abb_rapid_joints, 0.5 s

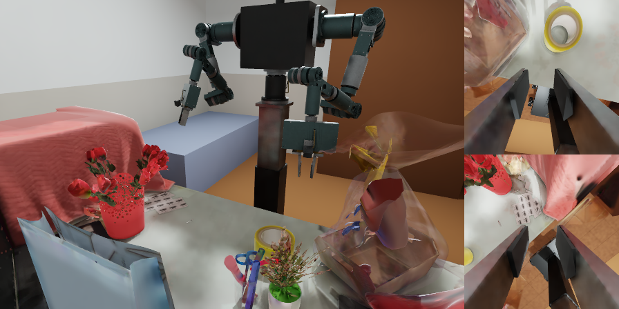R joints -84 111 78 -118 -35 109 37, 481 -230 306, 29 -18 -94, -66 -75 -6, 31. L joints -110 -97 111 -93 4 108 -36, 574 321 234, 13 3 -99, 26 -97 1, 28. Torso joints 308. Base. Head 0 58. Camera 1340 516 569, -81 -48 -34, -51 86 0
T_ROB_R: MoveAbsJ [-84.3,111.3,78.2,-118.5,-35.1,109.0,36.8], vmax, fine, tool0;
T_ROB_R: g_MoveTo 31.0;
T_ROB_L: MoveAbsJ [-109.8,-97.3,111.1,-93.1,4.2,107.6,-36.0], vmax, fine, tool0;
T_ROB_L: g_MoveTo 28.5;
Set_torso [307.8];
Set_base [0.0,0.0,0.0];
Set_head [0.0,58.0];

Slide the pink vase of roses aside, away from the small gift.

T_ROB_R: g_MoveTo 30.2;
T_ROB_L: g_MoveTo 28.3;
Set_base [25.3,-1.6,0.0];
